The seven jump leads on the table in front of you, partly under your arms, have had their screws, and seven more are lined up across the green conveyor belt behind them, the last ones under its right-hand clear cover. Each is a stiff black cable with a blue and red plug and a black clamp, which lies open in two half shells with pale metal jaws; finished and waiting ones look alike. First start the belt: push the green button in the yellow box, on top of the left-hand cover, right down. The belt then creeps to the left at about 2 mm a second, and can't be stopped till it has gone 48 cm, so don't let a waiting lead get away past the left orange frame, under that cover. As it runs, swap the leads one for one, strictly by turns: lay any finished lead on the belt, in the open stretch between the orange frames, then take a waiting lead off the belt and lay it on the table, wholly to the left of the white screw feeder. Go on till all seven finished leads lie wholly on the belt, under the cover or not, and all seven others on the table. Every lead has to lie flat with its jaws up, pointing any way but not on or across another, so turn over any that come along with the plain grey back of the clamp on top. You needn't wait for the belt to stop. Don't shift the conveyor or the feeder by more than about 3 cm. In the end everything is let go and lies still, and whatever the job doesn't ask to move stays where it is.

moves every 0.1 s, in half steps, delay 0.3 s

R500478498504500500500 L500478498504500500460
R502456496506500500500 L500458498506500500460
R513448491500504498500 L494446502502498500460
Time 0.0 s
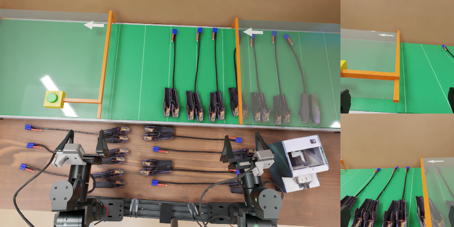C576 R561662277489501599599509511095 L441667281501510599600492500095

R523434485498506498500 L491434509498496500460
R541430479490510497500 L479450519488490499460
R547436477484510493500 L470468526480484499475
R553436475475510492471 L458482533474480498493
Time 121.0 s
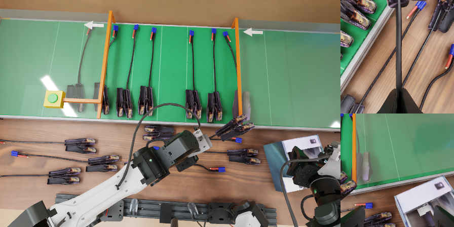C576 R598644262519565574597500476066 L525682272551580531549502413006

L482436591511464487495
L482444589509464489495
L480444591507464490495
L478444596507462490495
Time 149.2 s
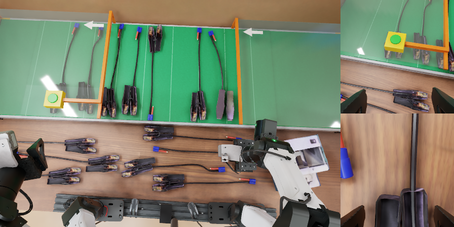C576 R566711264480598500504501600066 L412645269485564576598503517064

hold
R500500502502500500463
R498500502502500500463
R500494506504500500481
R503488514508502499483
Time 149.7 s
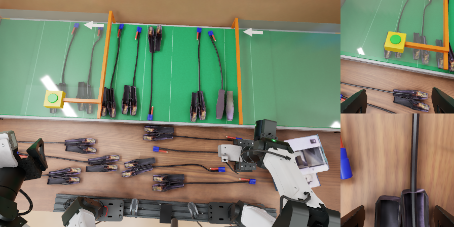C576 R566711264480598500504500600048 L412645269485564576598503517064

R505476520510502497484
R508462528514502497484
R508442528516502497490
R508426528514502497490
R498406534514506499490
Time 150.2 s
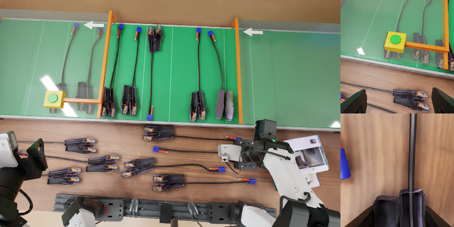C576 R566711265480598501504499600046 L412645269485564576598503517064

R488394537512512503490
R467390552512526507490
R450390563511540513490
R436410570509552515490
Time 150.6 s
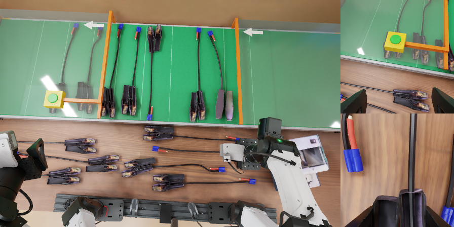C576 R565698266480598501505500600046 L412645269485564576598503517064

R432428570505558518490
R453454549501548516490
R453462547499550514490
R445464556501552514490
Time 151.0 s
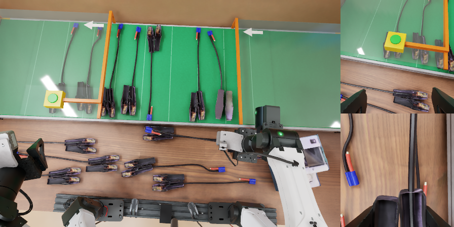C576 R557687274478597508520497598046 L412645269485564576598503517064

R434462570505556512490
R434466572503560512490
R438468572501564510490
R441468574502566508490
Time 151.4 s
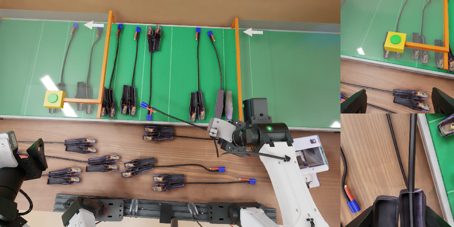C576 R549685280475596511539499592046 L412645269485564576598503517064

R441466578502566506490
R443464578502566506490
R443466580502568504490
R445464580504568504490
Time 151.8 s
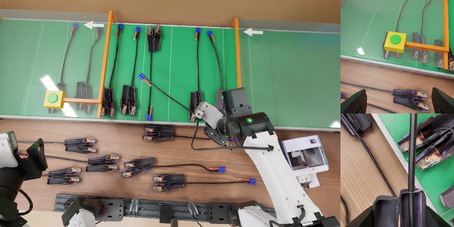C576 R538683289477596517561501579046 L412645269485564576598503517064

R445466580504566502490
R447468579502566502490
R447476577500566500490
R447482577500566500490
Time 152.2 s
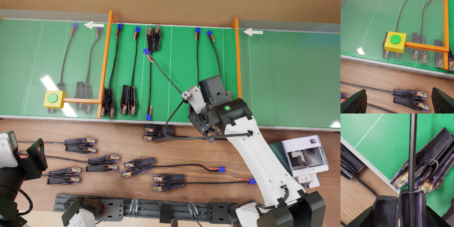C576 R527681299483596521580501560046 L412645269485564576598503517064

R447494577502564500490
R449500575502562500490
R467496556502548502490
R469508552502544502490
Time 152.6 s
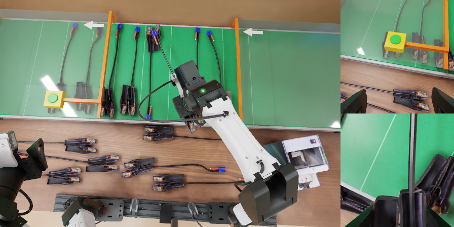C576 R517682309491597521593501536046 L412645269485564576598503517064

R467516554502544502490
R463522554502540502490
R474532540502532502490
R486526531504524502490
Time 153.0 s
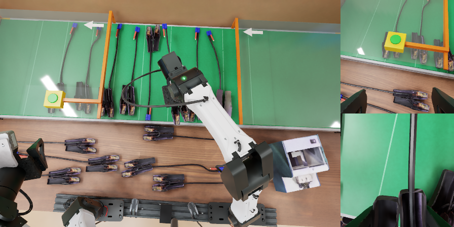C576 R511686317496598519599501515046 L412645269485564576598503517064

R492518529508518501490
R492514527508514501490
R495512520508512501490
R499516514506508500490
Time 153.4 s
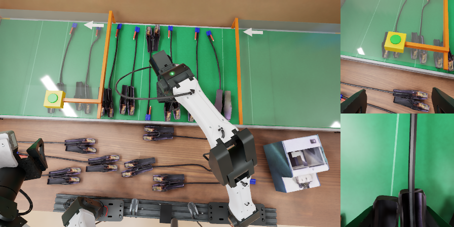C576 R508694319499599517600501504046 L412645269485564576598503517064

R503518510502506498490
R504520506500506496490
R504520506502506498490
R504518508502506498490
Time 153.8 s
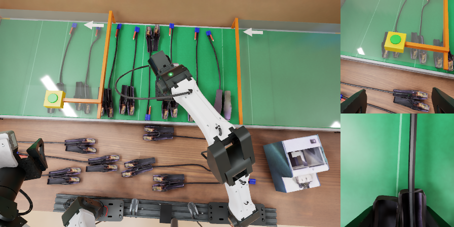C576 R506696321498598520600502502046 L412645269485564576598503517064

R506516504
R504512506
R504508506
R504506506
